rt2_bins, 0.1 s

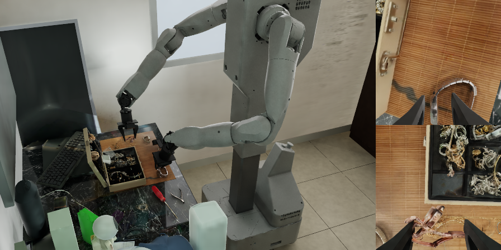R 639 -141 85, 1 34 -94, 100 0 1, 54. L 546 92 49, 26 -31 -92, -96 -21 -20, 29. Base. Camera 901 1522 1304, -28 -78 -56, -94 34 0

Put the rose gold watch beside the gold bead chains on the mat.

0 115 131 126 128 129 131 219 130 136 137 129 127 129 170 128 128 128
